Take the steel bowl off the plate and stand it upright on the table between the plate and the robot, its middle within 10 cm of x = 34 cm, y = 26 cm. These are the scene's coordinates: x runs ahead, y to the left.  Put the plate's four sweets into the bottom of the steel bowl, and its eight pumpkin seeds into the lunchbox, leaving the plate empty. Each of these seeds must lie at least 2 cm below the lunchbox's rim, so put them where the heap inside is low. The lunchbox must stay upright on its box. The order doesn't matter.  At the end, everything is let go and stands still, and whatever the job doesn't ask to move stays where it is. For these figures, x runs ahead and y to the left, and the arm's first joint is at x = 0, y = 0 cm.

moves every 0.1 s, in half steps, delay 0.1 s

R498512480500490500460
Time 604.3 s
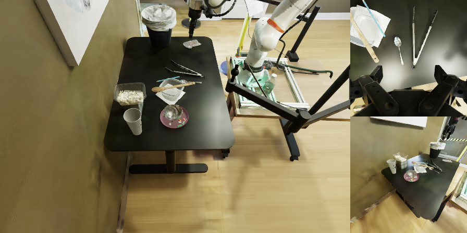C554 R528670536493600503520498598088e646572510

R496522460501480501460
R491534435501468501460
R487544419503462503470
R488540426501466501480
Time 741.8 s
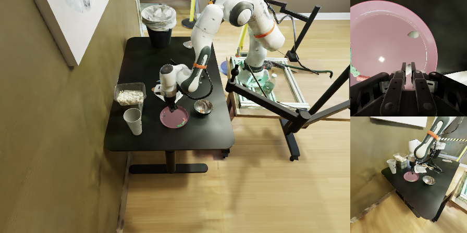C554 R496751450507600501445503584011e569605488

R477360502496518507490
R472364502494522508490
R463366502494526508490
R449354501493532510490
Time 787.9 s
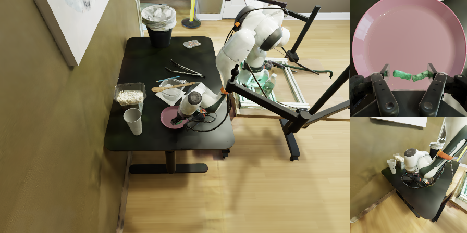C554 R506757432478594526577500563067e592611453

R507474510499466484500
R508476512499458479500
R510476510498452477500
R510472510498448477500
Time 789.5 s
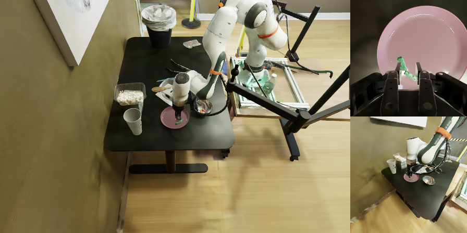C554 R505748431495600503491496600028e577602477

R516482515496458490500
R518484513497468491500
R519488512500480494500
R519490512503488494500
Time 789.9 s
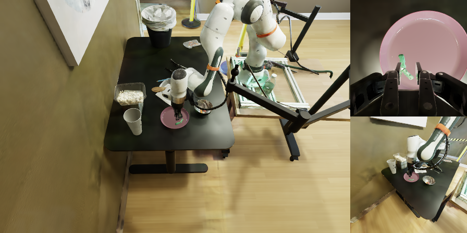C554 R505746431498600499472500596028e575601482

R519492512503492494500
R519492512504494496500
R517490512503496497500
R514492512
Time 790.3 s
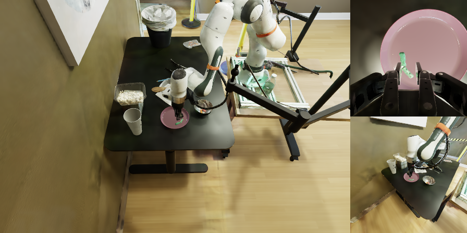C554 R506746431499600499469501595028e575601482

R510492510
R504496507
R501498504
hold
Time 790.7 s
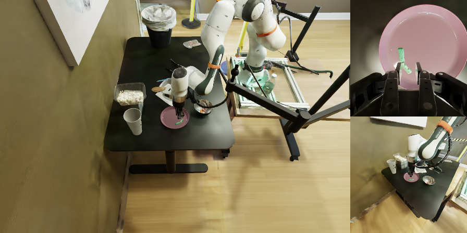C554 R508745432500600500468500595028e576599483

hold
R499504499
R497502497
R496502498
R496502498
R496502498
R496502498
R496502498
R496510487503494500500
R495520477504486502500
R494528470504482502500
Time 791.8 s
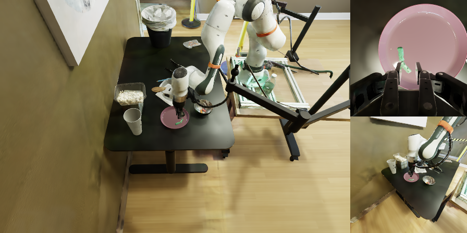C554 R508745433500600501467499594028e576599483

R494536467506482500500
R493538469506482500500
R491536473506484500500
R491530478504488502500
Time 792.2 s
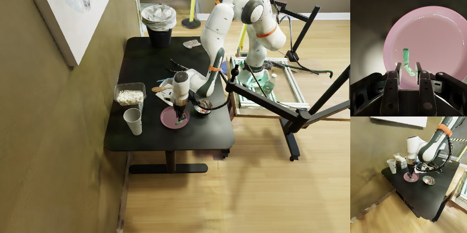C554 R508748429499600502459498591028e575602481

R491528484504490502500
R490528490504490502500
R492528491506490503500
R490528493506492503500
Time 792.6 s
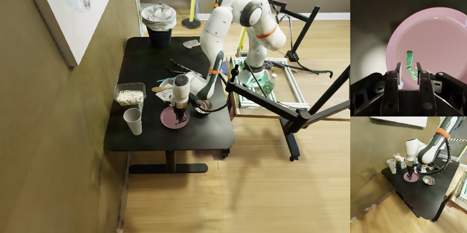C554 R509750428499600503455497589028e574604480

R490522493504494502500
R489516491
R488512492
R488510492
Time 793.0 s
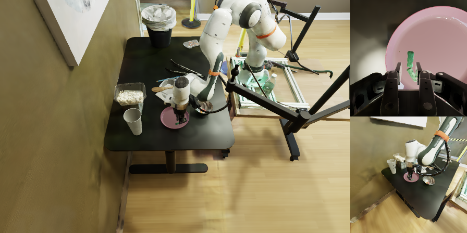C554 R509752428499600504453496588028e573605479

R489510494
R492510494
R496508496
R497506497
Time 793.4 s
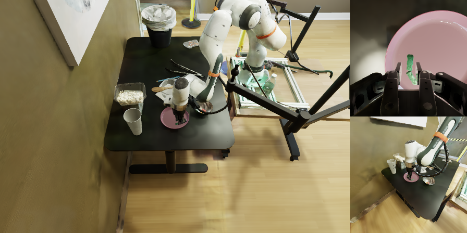C554 R508753427498600505452495588028e573606478

R500502500
hold
R501496501
R503496500
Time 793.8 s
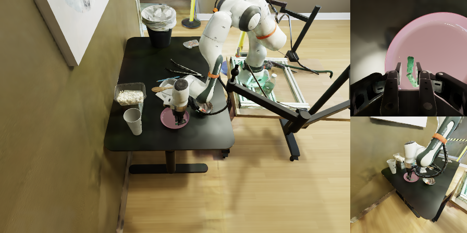C554 R507754427498600506452494588028e573607477

R503496500
R503498500
R503498500
R503498500
R503498500
R501500499
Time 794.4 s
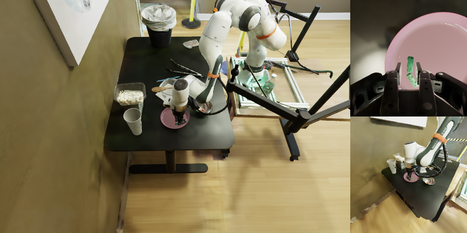C554 R507754427498600506452494588028e573607477

R499504499
R499508499
R499512499
R499514499
R499518499
R497520497
R497520497
R496520496
R495518494
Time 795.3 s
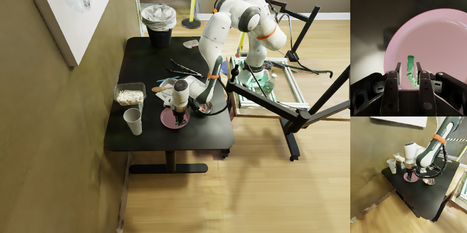C554 R508755427499600506452494588028e572608477

R492518494
R492516494
R492514494
R492512494
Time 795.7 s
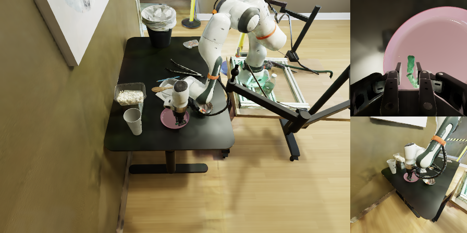C554 R508757428500600506452494588028e572609476

R492512494
R492510494
R492510494
R493508496
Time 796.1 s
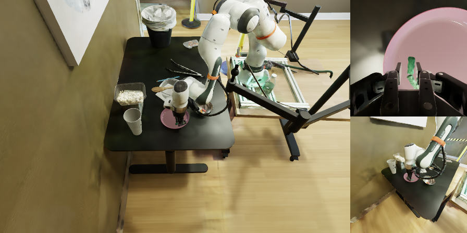C554 R508757427499600506452495588028e572609476

R496504498
hold
hold
hold
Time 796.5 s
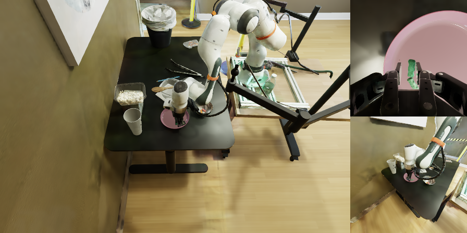C554 R507758427498600505452495588028e572610476

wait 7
R498504504500500500471
R497504506500500500471
R498504507500500500475
R503506503500500500485
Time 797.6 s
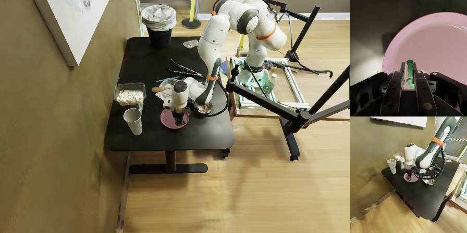C554 R506758427498600505452494588012e572610476

R506506500500500500489
R506504500500500500489
R506504500500500500489
R506504500
R506504500
R506504500
R506504500
R506504500
R506504500
R506504500
R506504500
R506492500
R506480500
R506448500
R506416500
R511376503499496499490
R521346511500492497490
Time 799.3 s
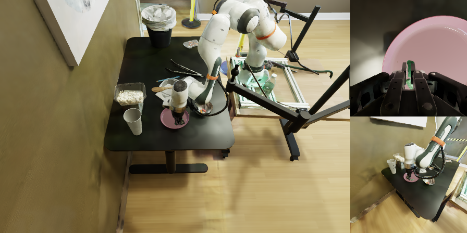C554 R505755427497600505452494588010e573608477

R560344532500486494490
R561378536499488493490
R589396554499486493490
R601426561499486493490
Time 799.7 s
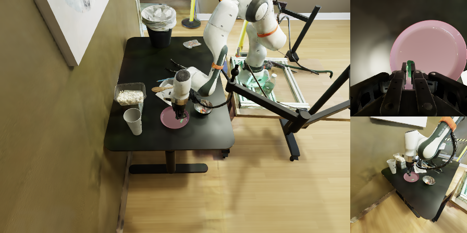C554 R508739427496600504448494585010e579597481

R611444566499484493490
R612452565497484494490
R611458563496484496490
R608458563496484496490
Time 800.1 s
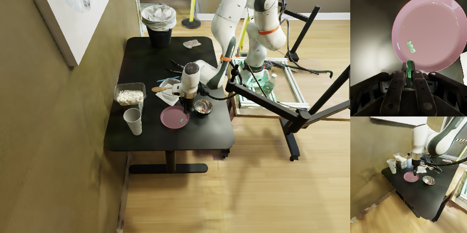C554 R521735434498600505441495581010e587589486

R605458563494486497490
R603466563496486498490
R601474564496484498490
R600482563496484498490
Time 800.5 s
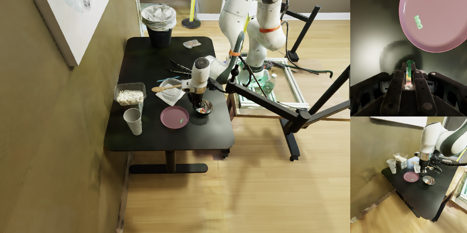C554 R534734441499600503436497577010e593583490

R584508555496484498490
R569528548497486500490
R554540540497486500490
R533532532499488501490
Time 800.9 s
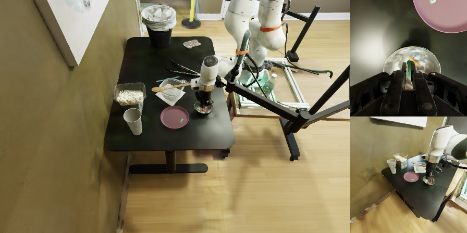C554 R546738447500600502430499572010e596581492

R516536523499490501490
R505534514499490501490
R501532507500492500490
R501530504500492500490
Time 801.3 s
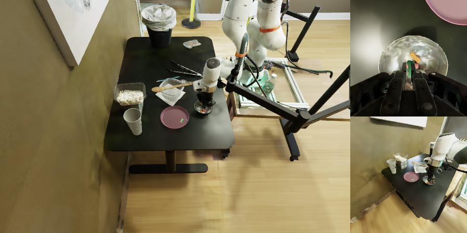C554 R550745451500600501427500568010e593583491

R497524500500492500490
R493512498
R492508497
R490506498
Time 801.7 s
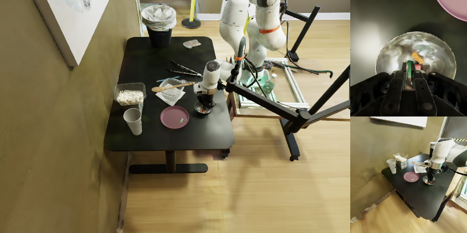C554 R551749451501600500425501566010e589586489

R490508498500496503490
R490510498
R492508500500496500490
R490504498
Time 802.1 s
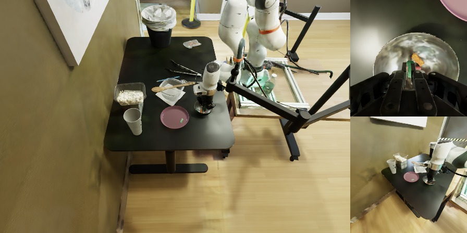C554 R551752451501600500424501565010e587588487

R490498498
R490494498
R490490498
R490490498
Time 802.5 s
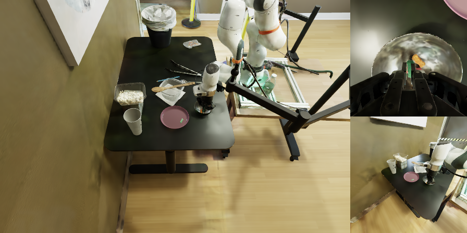C554 R551753451501600500424501565010e586589487

R490490498
R492490500
R494490503
R498492504
R500492506
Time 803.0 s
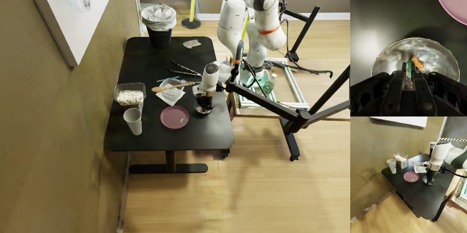C554 R550753450501600500423501564010e586589487

R501492504
R503494503
R504494504
R504496504
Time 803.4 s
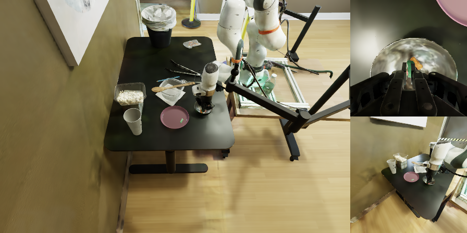C554 R549752450501600500423501564010e586589487

R506498503
R506500503
R504500502
R504500502
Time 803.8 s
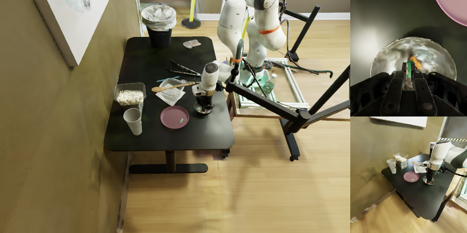C554 R549752451501600500423500564010e587588487

hold
hold
hold
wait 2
R499500499499500501514
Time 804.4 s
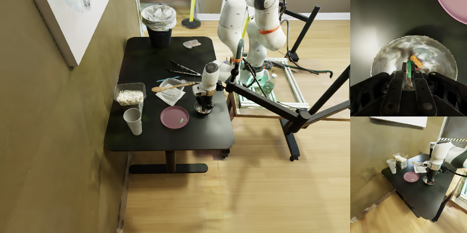C554 R550752451501600500423501564010e587588488

R499500499499500501514
R499478499500496503514
R499456499500494503505
R494422497500488503500
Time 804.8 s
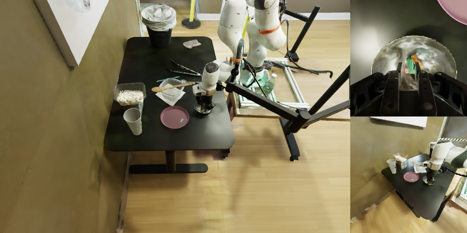C554 R550751451500600500423500564025e588587488

R490396498503484503500
R461392487503484503500
R436398475503484503500
R419434463501484501500
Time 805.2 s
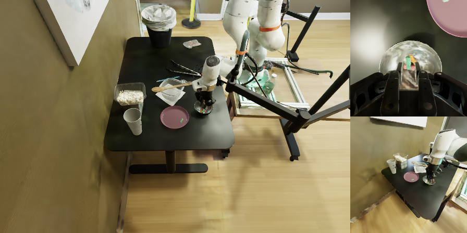C554 R546738449498600500418498557025e595581494

R411470452503486500500
R413500447501488499500
R411522443502488496500
R409536440502488496500
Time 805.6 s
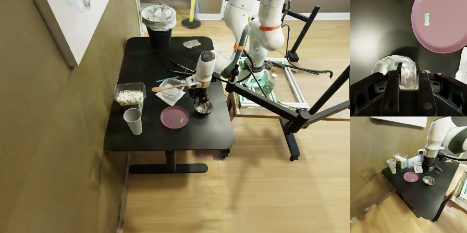C554 R535729444495600502414495552025e597580495

R407542442502488496500
R410560445502486496500
R413574447502486496500
R421582451503486497500
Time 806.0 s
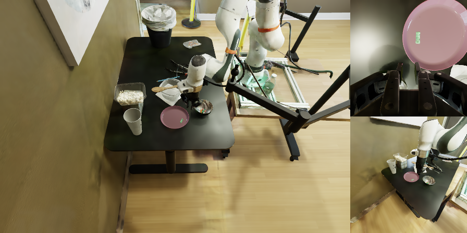C554 R523731438495600502412495546025e589585492

R441590460503488497500
R457588469503488497500
R471582475501490499500
R475570477501492501500
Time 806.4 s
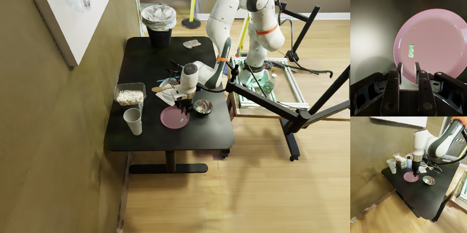C554 R516741435496600502409496542025e580593489

R478558477501494501500
R482550478500494503500
R484544480
R486544483
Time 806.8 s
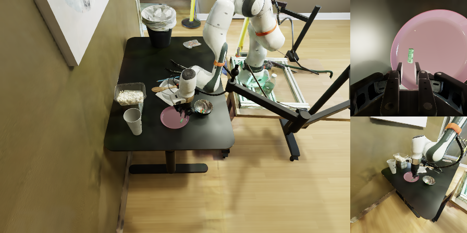C554 R515746434497600503408496539025e576597487

R488544484
R489544485501496501500
R488542484
R488536484
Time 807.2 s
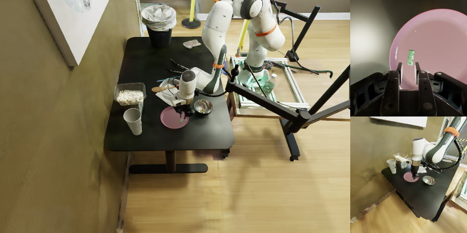C554 R515749434497600503408496538025e575599486

R488530484
R488526484
R488524484
R489524485
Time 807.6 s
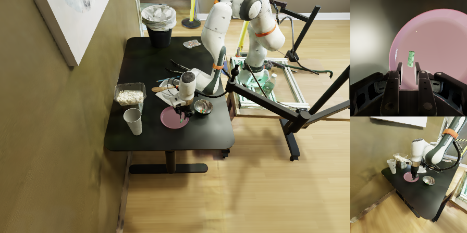C554 R515751434497600503407496537025e574600485

R492522486
R495518491
R496510496
hold
